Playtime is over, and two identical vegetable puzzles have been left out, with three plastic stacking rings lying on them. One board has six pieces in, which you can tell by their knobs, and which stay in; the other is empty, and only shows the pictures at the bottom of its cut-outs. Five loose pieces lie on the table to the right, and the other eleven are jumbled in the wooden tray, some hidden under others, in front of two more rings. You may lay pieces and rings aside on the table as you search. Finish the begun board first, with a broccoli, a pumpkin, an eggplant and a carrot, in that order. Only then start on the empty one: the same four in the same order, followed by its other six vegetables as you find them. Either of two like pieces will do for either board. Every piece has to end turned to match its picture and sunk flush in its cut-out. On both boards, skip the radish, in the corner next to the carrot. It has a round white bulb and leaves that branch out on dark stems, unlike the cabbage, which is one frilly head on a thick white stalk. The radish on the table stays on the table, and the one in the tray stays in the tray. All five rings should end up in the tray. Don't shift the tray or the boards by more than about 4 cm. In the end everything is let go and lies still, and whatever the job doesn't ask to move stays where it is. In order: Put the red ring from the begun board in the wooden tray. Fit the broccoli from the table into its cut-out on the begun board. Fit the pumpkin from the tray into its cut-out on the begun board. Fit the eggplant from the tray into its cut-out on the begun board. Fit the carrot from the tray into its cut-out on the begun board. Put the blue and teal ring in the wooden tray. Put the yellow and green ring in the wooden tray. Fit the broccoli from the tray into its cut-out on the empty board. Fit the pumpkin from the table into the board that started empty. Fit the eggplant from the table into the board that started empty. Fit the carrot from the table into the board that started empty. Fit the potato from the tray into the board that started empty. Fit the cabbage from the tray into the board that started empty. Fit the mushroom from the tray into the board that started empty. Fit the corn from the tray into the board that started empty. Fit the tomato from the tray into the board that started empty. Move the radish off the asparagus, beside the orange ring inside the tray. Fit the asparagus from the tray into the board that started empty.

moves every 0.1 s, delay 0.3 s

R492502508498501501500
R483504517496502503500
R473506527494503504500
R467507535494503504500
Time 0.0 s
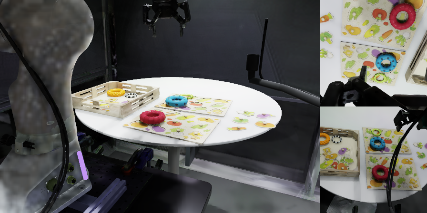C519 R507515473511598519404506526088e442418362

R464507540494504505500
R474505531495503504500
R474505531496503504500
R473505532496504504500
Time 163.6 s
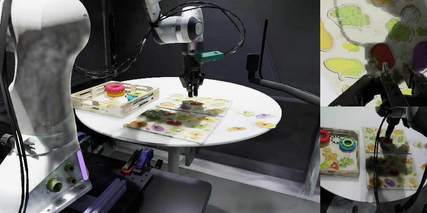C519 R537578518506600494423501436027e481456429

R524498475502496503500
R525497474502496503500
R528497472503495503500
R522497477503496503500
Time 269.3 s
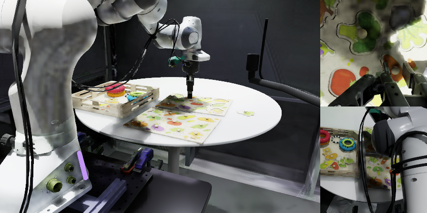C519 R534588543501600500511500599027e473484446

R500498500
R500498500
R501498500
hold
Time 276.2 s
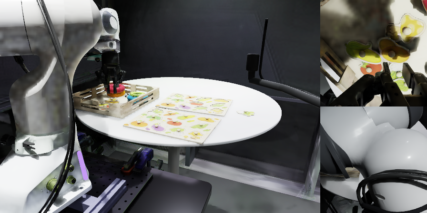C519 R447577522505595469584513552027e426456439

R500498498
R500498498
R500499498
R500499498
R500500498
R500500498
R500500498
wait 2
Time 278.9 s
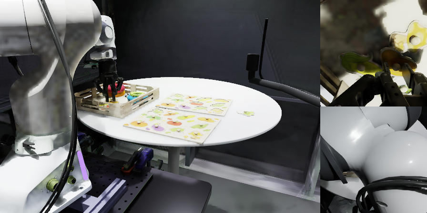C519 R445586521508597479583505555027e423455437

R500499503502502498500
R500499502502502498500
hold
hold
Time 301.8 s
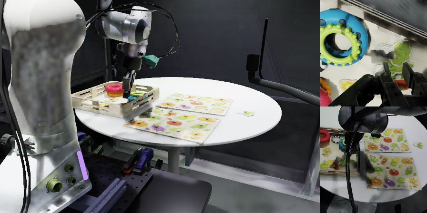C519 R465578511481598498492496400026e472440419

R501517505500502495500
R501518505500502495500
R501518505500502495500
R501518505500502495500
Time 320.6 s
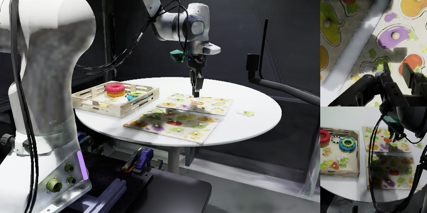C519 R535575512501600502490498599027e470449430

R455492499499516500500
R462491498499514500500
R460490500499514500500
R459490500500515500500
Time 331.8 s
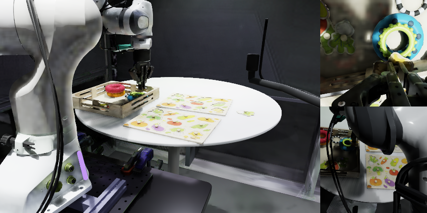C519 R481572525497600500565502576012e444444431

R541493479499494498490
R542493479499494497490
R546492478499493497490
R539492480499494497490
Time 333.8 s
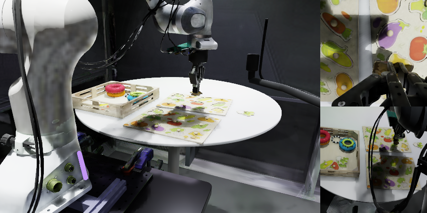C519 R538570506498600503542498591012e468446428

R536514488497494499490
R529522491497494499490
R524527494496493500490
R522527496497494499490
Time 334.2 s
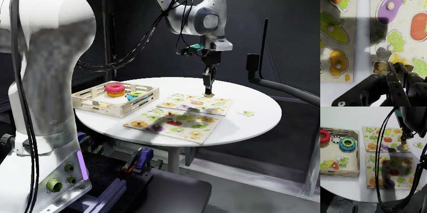C519 R551571502499600503537498593012e474450429

R518524498497495499490
R514521500498496499490
R510517501499497498490
R508513502499497498490
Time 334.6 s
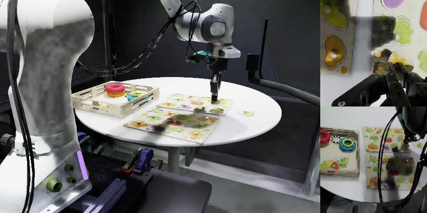C519 R555578500498600501532500595012e478454430

R507511501499497498490
R507508501
R508507501
R508506500
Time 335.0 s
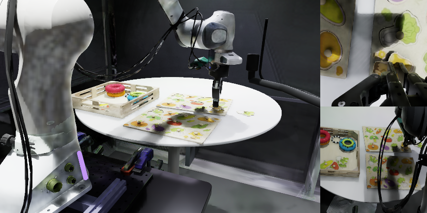C519 R556583500498600500529500596012e479457432

R508506500
R508505500
R507505500
R507504500
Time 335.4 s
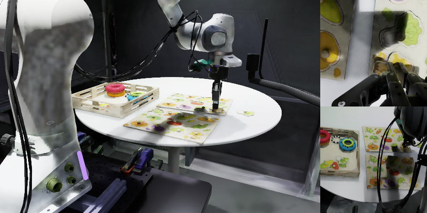C519 R556585500498600500528500596012e480459432

R507503500
R507503500
R507503500
R506503500
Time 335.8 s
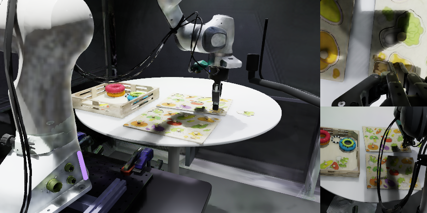C519 R556586500498600500528500596012e480459432

R505503499
R504503499
R502502498
R502502498
R501502498
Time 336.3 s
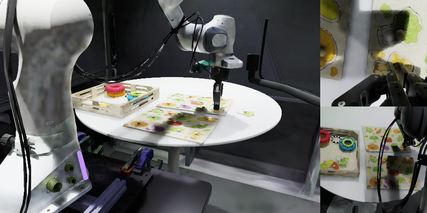C519 R558586501499600501528500596012e481460432

R501502498
R502501497
R504500496
R504500497
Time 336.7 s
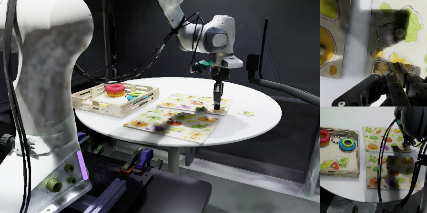C519 R558586501499600500527500596012e481460432

R504500498
R502500500
R501498501
R501498501
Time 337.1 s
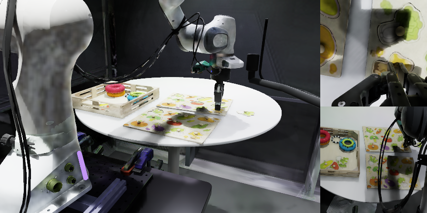C519 R559587500500600500527500596012e481461432

hold
R500499501
R500499501
hold
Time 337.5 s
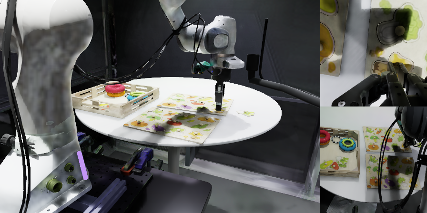C519 R560587500500600500527500596012e482461433

hold
R499500500
R498500499
R498501499
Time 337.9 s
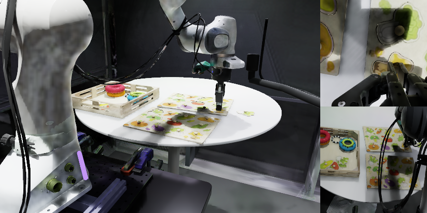C519 R560587501500600500527500596012e482461433

R497501498
R497501498
R497501498
R497501498
R497501498
R497501498
R497501498
R497501498
R497501498
R497501498
R498501499500500501515
R500500500500500501515
R500500500500500501514
R501498502500500500506
R502498503
R502498503
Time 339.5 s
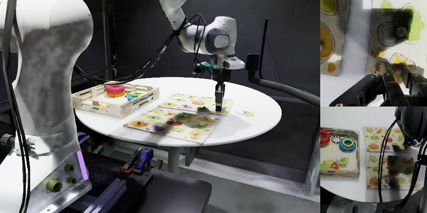C519 R560587500499600499527501596024e482462433

R502498503
R502498503
R502498503
R502498503
R502498503
R502498503
R501498502
R501498501
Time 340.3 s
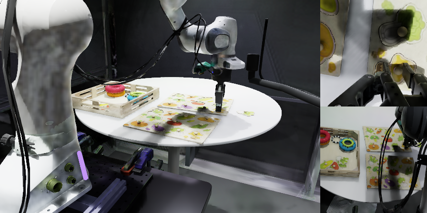C519 R560588500499600499527501596027e482462433

hold
hold
hold
hold
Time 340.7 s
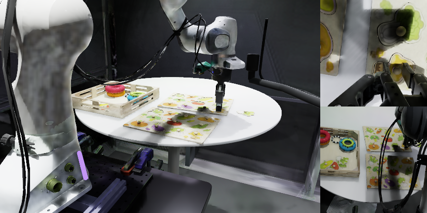C519 R560587501499600499527501596027e482462433

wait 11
R499487499
R499476499
R484464500500499499500
R468457500
R452466500499499499500
R441478498
R438489495498499499500
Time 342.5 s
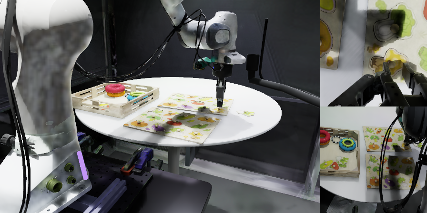C519 R560581503501600501527499596027e481459432

R452497493
R456499492499499498500
R458499493499499497500
R455497494500499497500
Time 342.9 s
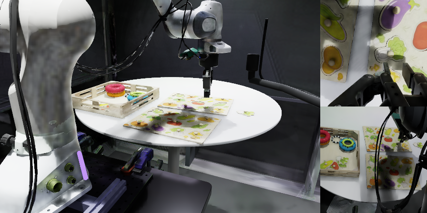C519 R546574505501600500526500597027e473450430

R462496495
R459495496
R458495496500499497500
R454495497500499497500
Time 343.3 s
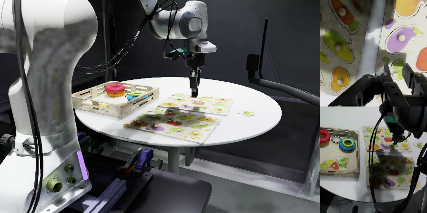C519 R534574505503600498524501597027e466446429

R462496497
R460495497
R460495497500500497500
R457495497500499497500
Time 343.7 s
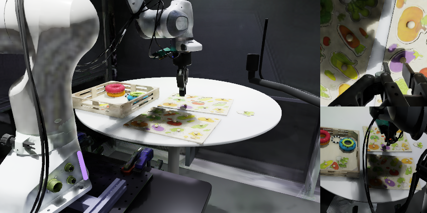C519 R521573506504600498523501597027e460442427

R464495497
R462495498
R461495498501500498500
R458495498501500497500
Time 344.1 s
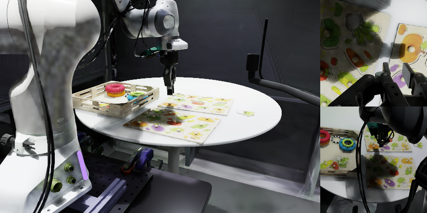C519 R509572507506600497522502597027e455439425

R465496498
R463496498
R461495499501499498500
R458495499
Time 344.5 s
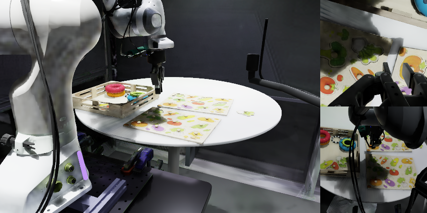C519 R497571508507600497522502598027e450437424

R466495499501499498500
R463495500
R462495500501499497500
R457495501
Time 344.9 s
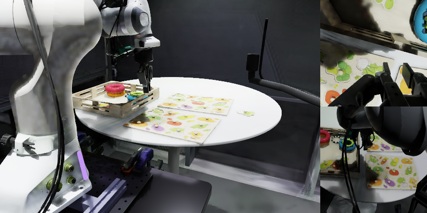C519 R485571509509600496521502598027e445435422

R464496500
R463496500501499498500
R462496499
R458495500500499498500
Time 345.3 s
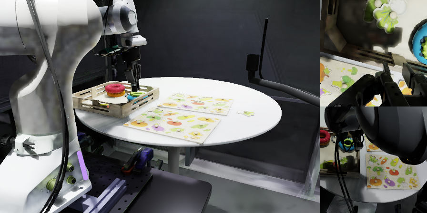C519 R473570510511599497520501598027e441434420

R464496499
R461496499
R460496499499500499500
R455495499
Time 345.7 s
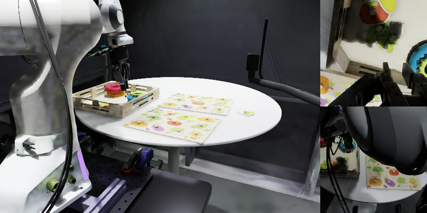C519 R462569511513599497518500598027e436433419

R463495499
R464501501499499499500
R469506502
R472509503498499499500
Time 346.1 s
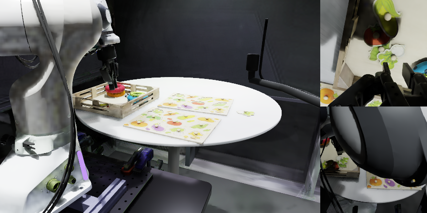C519 R450568511515599498518500598027e433433418

R476511504
R482512505
R489514505499500498500
R494516505
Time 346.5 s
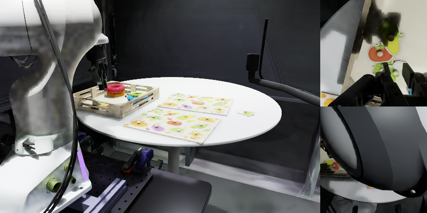C519 R440569511515599498517500599027e430433417

R497516505
R498516506
R498516508
R497516508500499499500
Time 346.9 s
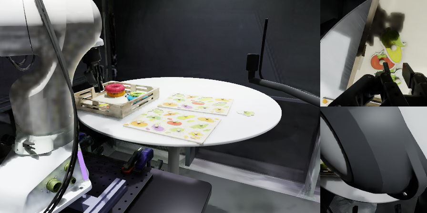C519 R436571510516599497517501599027e428435419

R497515508
R497513508
R497510508
R498507508
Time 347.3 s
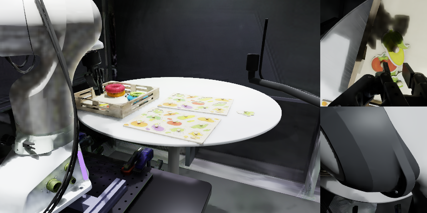C519 R436574510517598495516502599027e427436420

R498506508
R498505508
R498505507
R498505504
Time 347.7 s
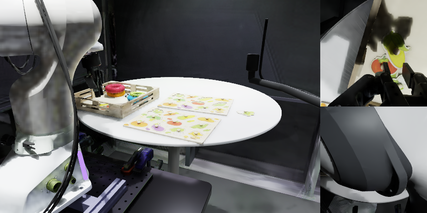C519 R436576510517598495516502599027e426437421

R499503502
hold
hold
hold
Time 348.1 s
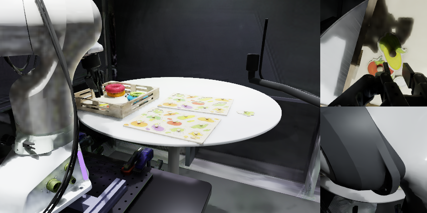C519 R436577512518598496515501599027e426438422

hold
hold
hold
hold
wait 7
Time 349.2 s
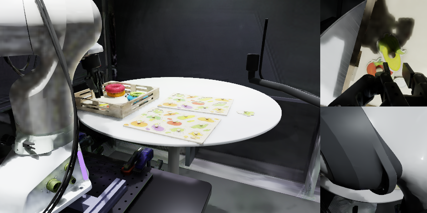C519 R436578513518598496516501599027e426438423

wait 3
R500500498
R500500498
R499508498
R498513498
R498517499
R497516502
R497518504
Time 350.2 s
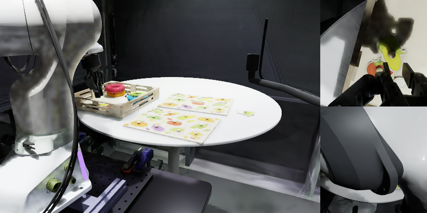C519 R436577512517598496516501599027e426438423

R497518506
R497519506
R497519507
R497519507
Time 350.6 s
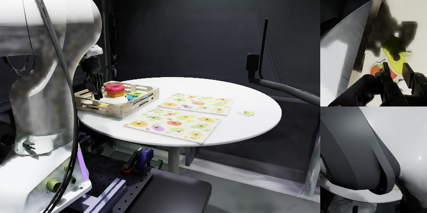C519 R435580511517598495516502599027e425439423

R498518507
R498515508
R498512508
R498509508
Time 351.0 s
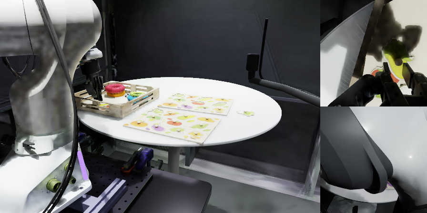C519 R435583510517598495516502599027e425440425

R498508509
R498507509
R499507508
R499506507
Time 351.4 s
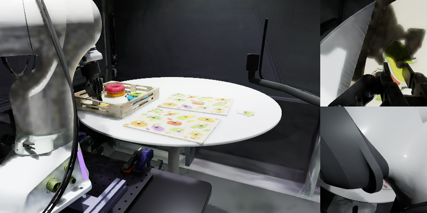C519 R435584510517598495516502599027e424441426

R500504505
R500502503
hold
hold
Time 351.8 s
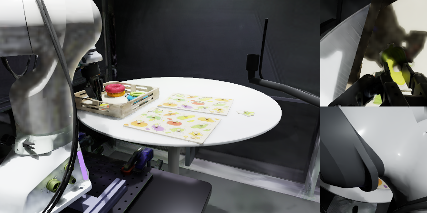C519 R434586512517598496516501599027e424442427

R500498499
R500498498
R500498498
R500498498
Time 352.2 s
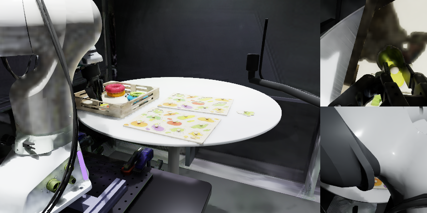C519 R434587513517598496516501599027e424443428

R500498498
R500498498
R500498498
R500498498
R500498498
R500498498
R500498498
R500498498
R500499497
R500499497
R500500497
R500500497
R500500498
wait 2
